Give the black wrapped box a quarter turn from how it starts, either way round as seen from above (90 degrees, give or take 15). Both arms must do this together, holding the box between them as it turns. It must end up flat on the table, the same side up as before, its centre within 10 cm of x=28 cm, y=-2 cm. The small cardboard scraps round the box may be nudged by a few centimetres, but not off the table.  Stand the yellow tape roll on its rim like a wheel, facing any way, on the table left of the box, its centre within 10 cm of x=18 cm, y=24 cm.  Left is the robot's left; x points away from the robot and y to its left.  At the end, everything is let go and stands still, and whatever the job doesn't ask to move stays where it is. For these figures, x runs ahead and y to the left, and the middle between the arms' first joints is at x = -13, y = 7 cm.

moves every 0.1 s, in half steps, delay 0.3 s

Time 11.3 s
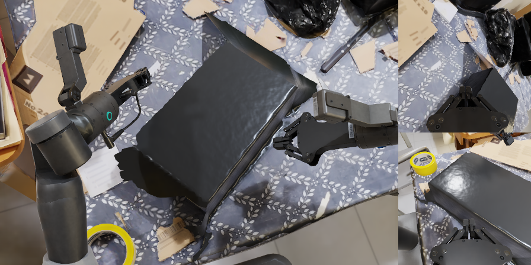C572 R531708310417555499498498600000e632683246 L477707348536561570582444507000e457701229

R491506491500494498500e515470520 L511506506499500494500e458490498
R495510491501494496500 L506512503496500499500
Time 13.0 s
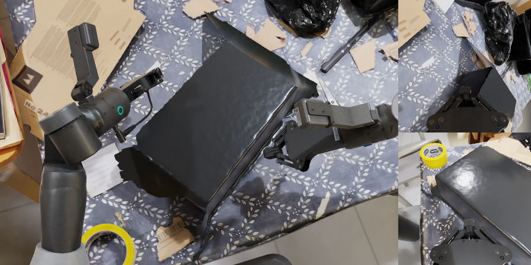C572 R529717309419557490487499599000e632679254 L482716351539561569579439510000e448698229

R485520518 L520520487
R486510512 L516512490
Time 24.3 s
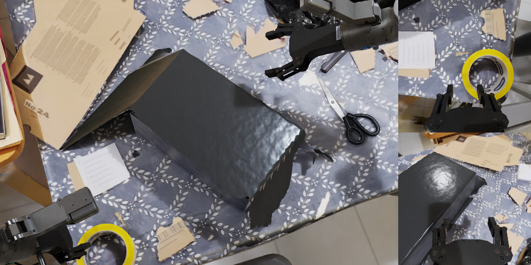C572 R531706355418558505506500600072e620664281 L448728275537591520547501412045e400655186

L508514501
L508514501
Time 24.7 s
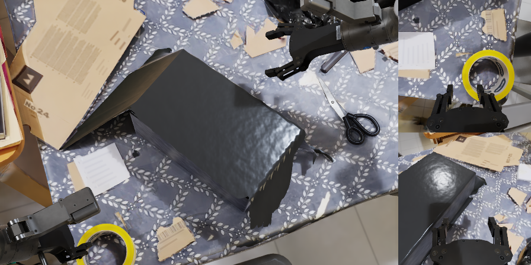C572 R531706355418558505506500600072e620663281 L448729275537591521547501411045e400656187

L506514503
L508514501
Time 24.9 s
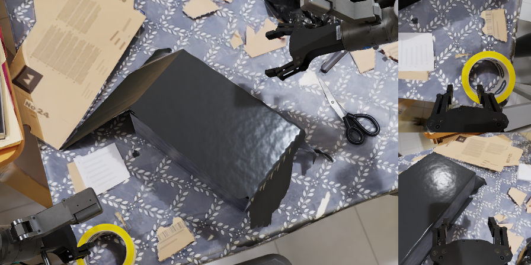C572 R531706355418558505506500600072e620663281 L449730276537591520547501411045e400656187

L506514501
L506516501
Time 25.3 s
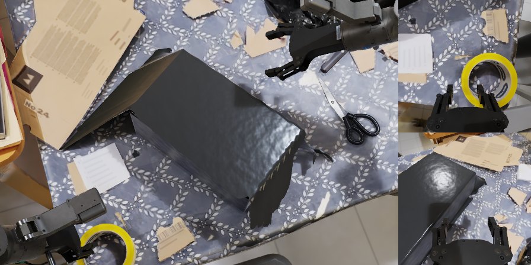C572 R531706355418558505506500600072e620663281 L450733276537591521547501411045e401658188

L506514501500500500486
L506514501500500500491
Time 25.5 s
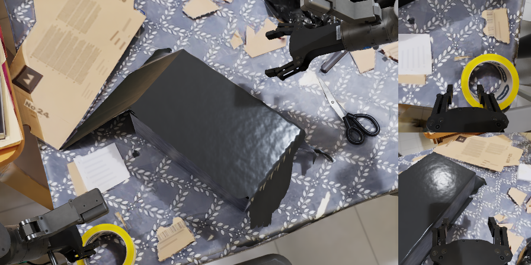C572 R531706355418558505506500600072e620663281 L451734276537591521547501411045e401659188

L508516501
L508516503
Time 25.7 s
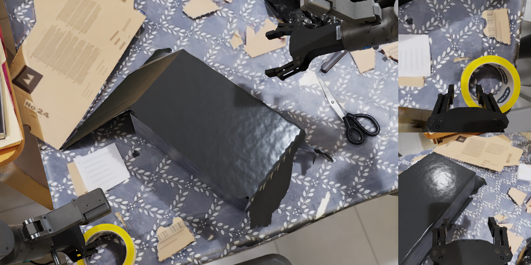C572 R531706355418558505506500600072e620663281 L451735276537591521547501412033e401660189

L506514501
L504508501500500500469
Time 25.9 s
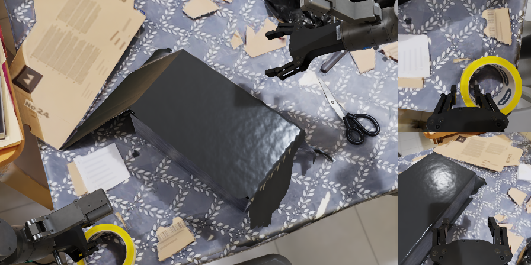C572 R531706355418558505506500600072e620663281 L452737277537591520547501411032e401660189

L502504500500500500469
L500502500500500500481
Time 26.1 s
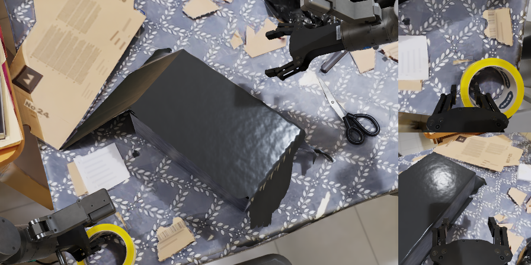C572 R531706355418558505506500600072e620663281 L453738277537591520547501411032e401661189

L500502500500500500484
L500502500500500500484
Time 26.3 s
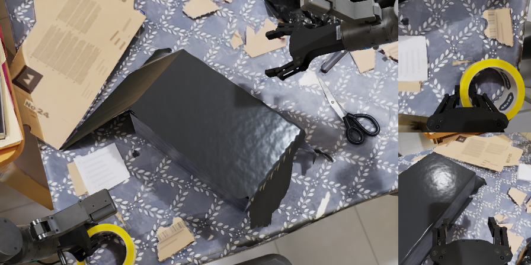C572 R531706355418558505506500600072e620663281 L453738277537591520547501412017e402661190

L500502500500500500484
hold
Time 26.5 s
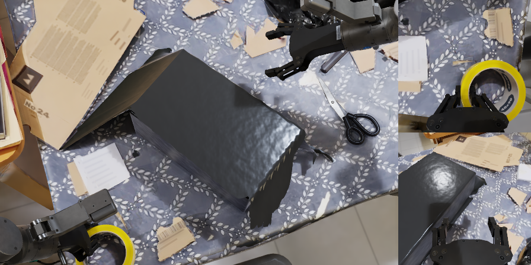C572 R531706355418558505506500600072e620663281 L453738277537591520547501411016e401661189

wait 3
L500484502506502501490
L499466504514506502490
L501454508524512501490
L501454510532514501490
L499460508534514501490
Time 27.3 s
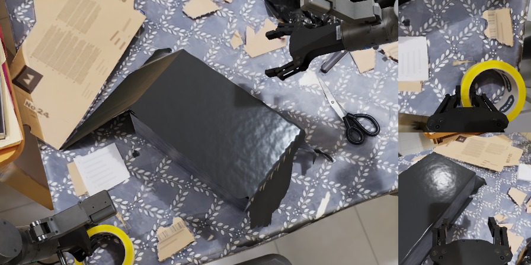C572 R531706355418558505506500600072e620663281 L453736277537590524545505411016e401659188

L499464504534516501490
L502468502532516501490
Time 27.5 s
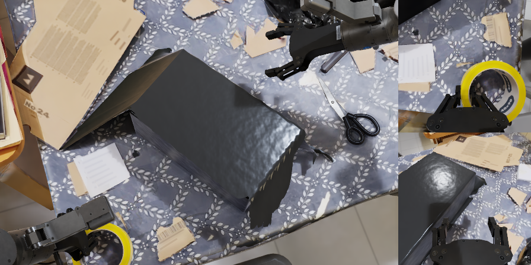C572 R531706355418558505506500600072e620663281 L453731279538586533540516410016e400655184

L500470502532516501490
L500474502534516501490
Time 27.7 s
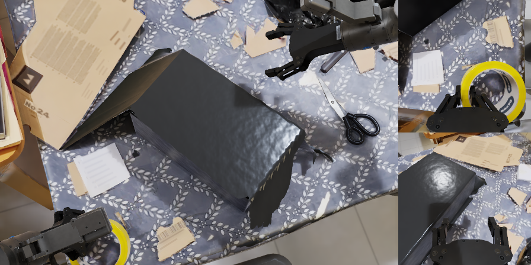C572 R531706355418558505506500600072e620663281 L453727280540581542535529411016e400649180

L500478500532514503490
L502482498530514502490
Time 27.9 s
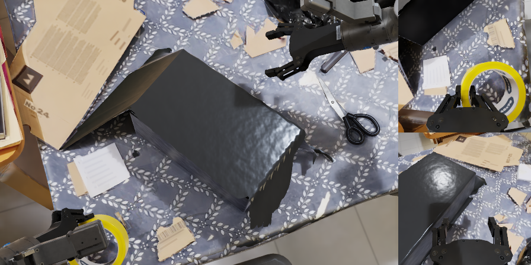C572 R531706355418558505506500600072e620663281 L453723281543575550530540413016e400644177

L504480499532516501490
L500484498532516501490
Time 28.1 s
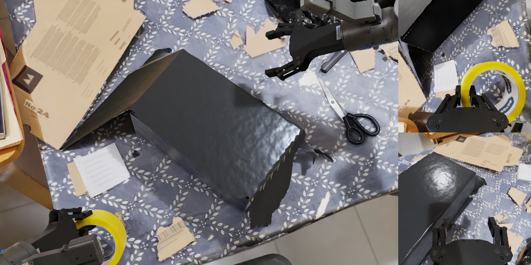C572 R531706355418558505506500600072e620663281 L453721282545569557525551418016e400640175

L498486498532514501490
L500488498532514501490
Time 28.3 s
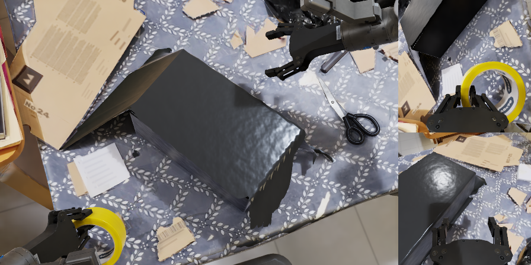C572 R531706355418558505506500600072e620663281 L454718282549561562520562424016e400637174

L501490496532514501490
L501490496533514499490
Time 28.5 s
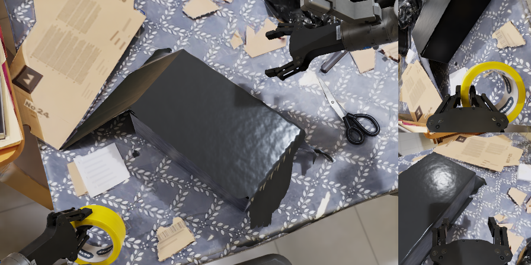C572 R531706355418558505506500600072e620663281 L454716282552553567515571431016e401636174

L503492496533514499490
L503496496532514501490
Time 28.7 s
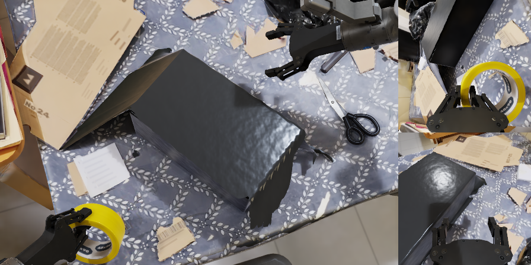C572 R531706355418558505506500600072e620663281 L454715282555545570511579440016e401636174

L503496494532514501490
L503498494533514499490
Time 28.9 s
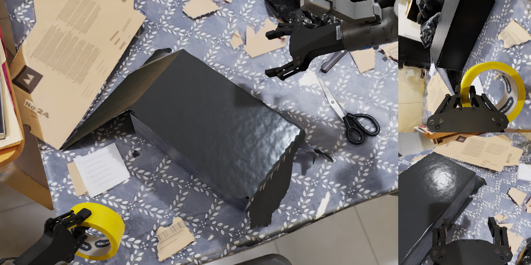C572 R531706355418558505506500600072e620663281 L454713282560536572508586450016e400638175

L503502496533514499490
L503508496533514499490
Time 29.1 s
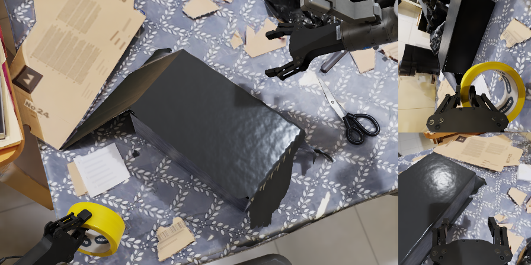C572 R531706355418558505506500600072e620663281 L455713281564527572505592461016e400641175

L503508494533514499490
L503514494530512500490
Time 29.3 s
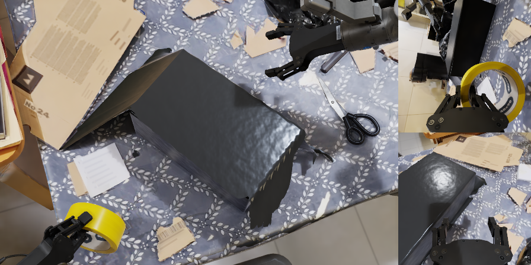C572 R531706355418558505506500600072e620663281 L455713280568518571503596473016e400645176

L502514498526510500490
L500512500520506499490
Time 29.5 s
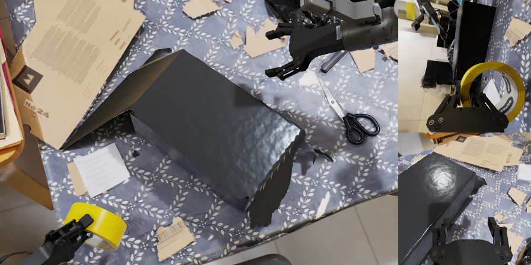C572 R531706355418558505506500600072e620663281 L456713279572509569501599485016e401651177

L499510504510502499490
L499510504
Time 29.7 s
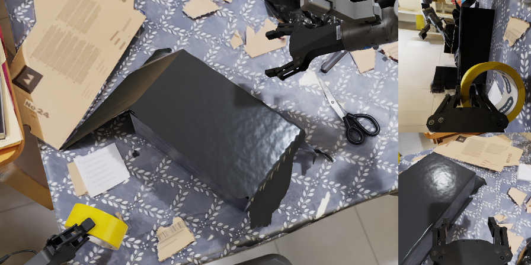C572 R531706355418558505506500600072e620663281 L457715278575503566501600495016e402656178

L500508502504500501490
L500508502
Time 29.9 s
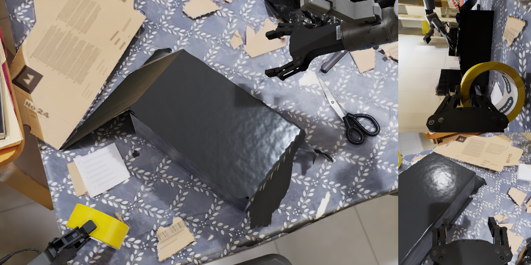C572 R531706355418558505506500600072e620663281 L456717278576500565501600499016e402659179

L499504504
hold
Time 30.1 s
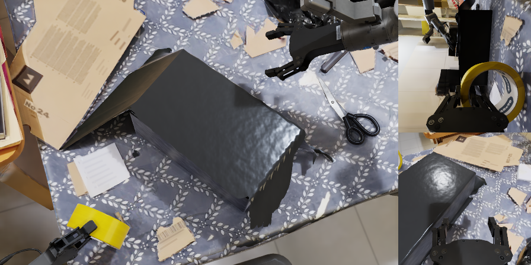C572 R531706355418558505506500600072e620663281 L456718278576500565501600499016e403660180

hold
hold
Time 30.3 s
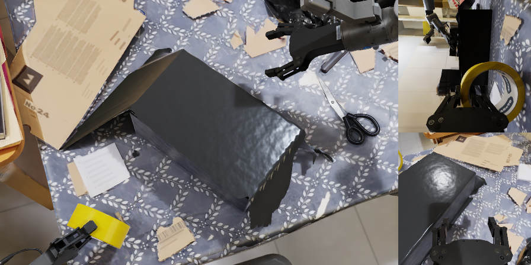C572 R531706355418558505506500600072e620663281 L456718278576499565501600500016e403661180

hold
hold
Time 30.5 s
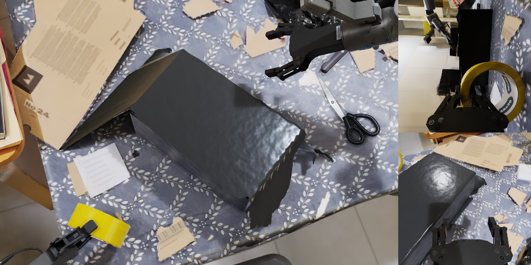C572 R531706355418558505506500600072e620663281 L456718279576499565501600501016e403661180

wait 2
L500504500500500500530
L500504500500500500530
L500500498500500500525
L500496500500500500507
hold
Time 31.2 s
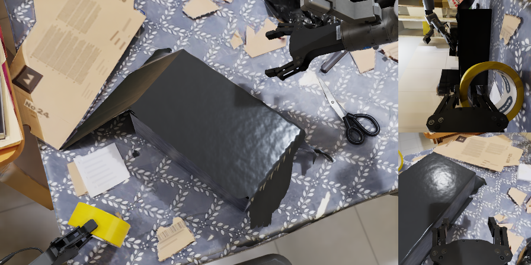C572 R531706355418558505506500600072e620663281 L456719278576499565501600500038e403662180

hold
hold
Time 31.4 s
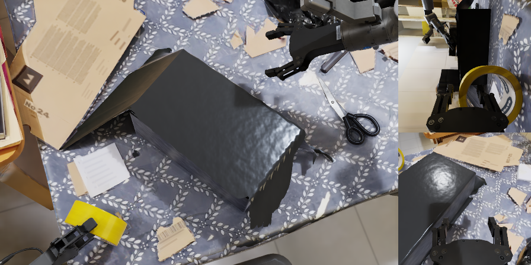C572 R531706355418558505506500600072e620663281 L456719278576500565500600500045e403662180

L489496490
L479498481
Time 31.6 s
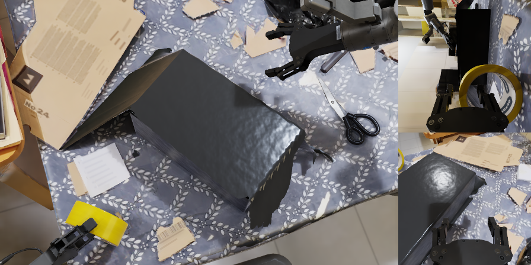C572 R531706355418558505506500600072e620663281 L456719278576500565500600500045e403661180

L464498468
L457494463
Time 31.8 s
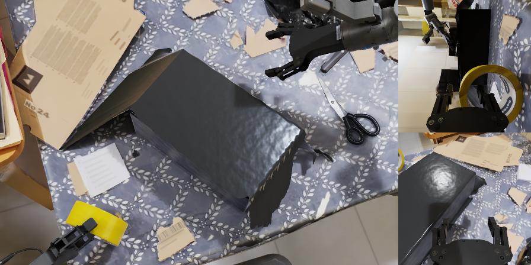C572 R531706355418558505506500600072e620663281 L456718278576499565501600501045e403661180

L466498471
L464474468
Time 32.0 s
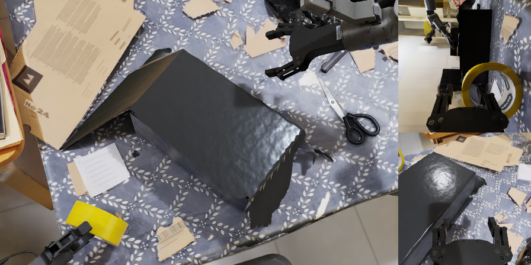C572 R531706355418558505506500600072e620663281 L453717275576498565501600501045e402659179

L457446461
L471462476
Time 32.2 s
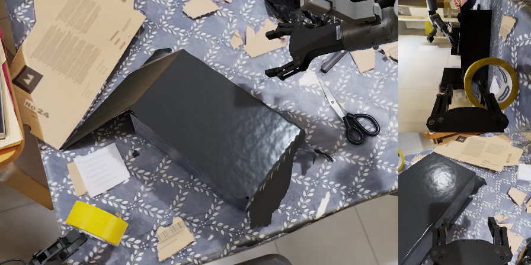C572 R531706355418558505506500600072e620663281 L449716272576499565501600501045e402655178

L493490491
hold
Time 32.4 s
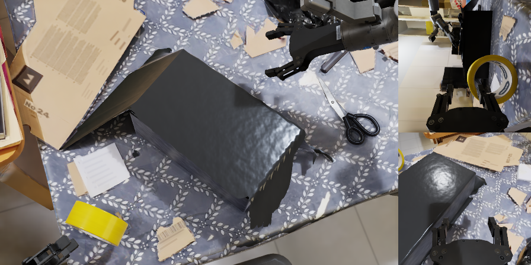C572 R531706355418558505506500600072e620663281 L444711268576499565501600501045e401650176

hold
hold
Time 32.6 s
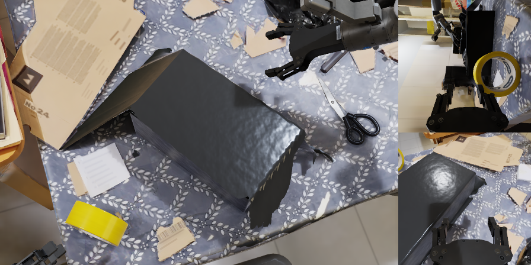C572 R531706355418558505506500600072e620663281 L443709267576499565501600500045e401647176

hold
hold
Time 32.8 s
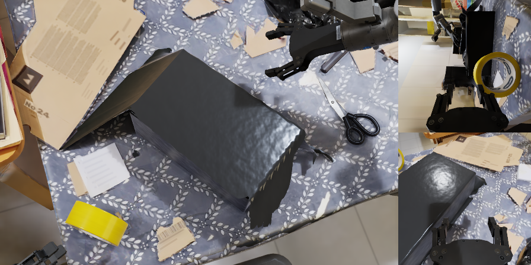C572 R531706355418558505506500600072e620663281 L443709267576499565501600500045e401647176

hold
hold
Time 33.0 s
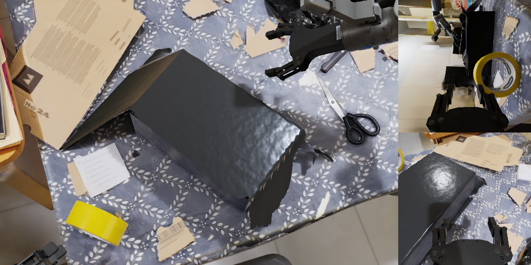C572 R531706355418558505506500600072e620663281 L443709267576499565501600500045e401647176

hold
hold
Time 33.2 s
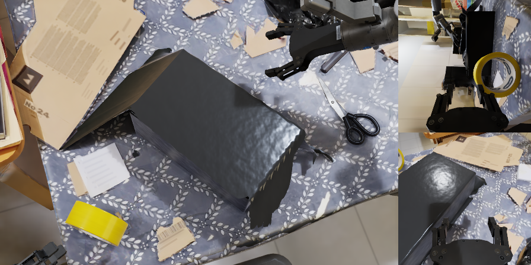C572 R531706355418558505506500600072e620663281 L443709267576499565501600500045e401647176

hold
hold
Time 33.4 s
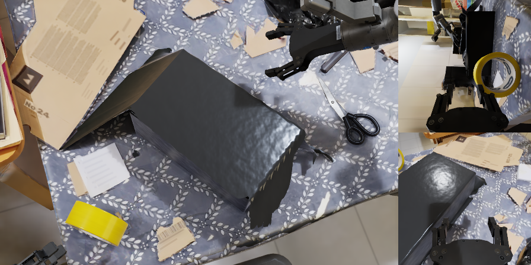C572 R531706355418558505506500600072e620663281 L443709267576499565501600500045e401647176

hold
hold
